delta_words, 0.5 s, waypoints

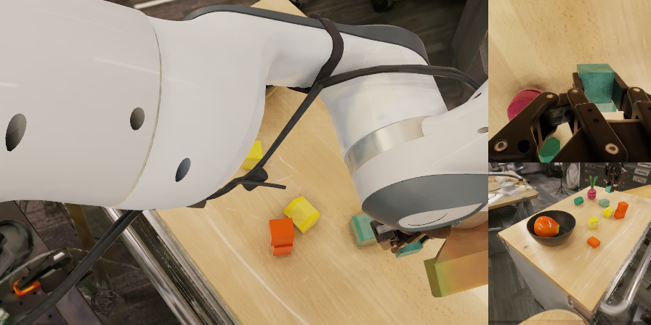R 218 653 235, -1 100 3, -97 0 -26, 32. Camera 726, 0 88 48, 100 0 0

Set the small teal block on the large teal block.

R left 31 up 10 away 32 tipnear 1 cw 1 close 32
